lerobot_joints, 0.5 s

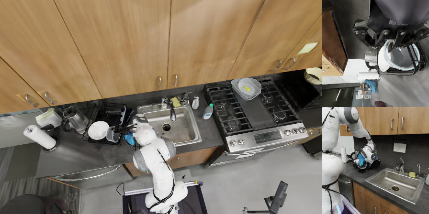R joints 12 17 4 -130 111 123 -59, 552 334 326, 30 92 -27, -9 -25 -96, 39. Camera -89 51 1576, 54 -9 -84, -17 -99 0
{"j1.pos": 12.0, "j2.pos": 17.2, "j3.pos": 3.8, "j4.pos": -129.9, "j5.pos": 111.1, "j6.pos": 122.6, "j7.pos": -59.0, "grip.pos": 44}

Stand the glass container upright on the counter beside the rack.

{"j1.pos": 13.9, "j2.pos": 20.1, "j3.pos": 4.8, "j4.pos": -126.6, "j5.pos": 112.9, "j6.pos": 126.3, "j7.pos": -59.4, "grip.pos": 43}
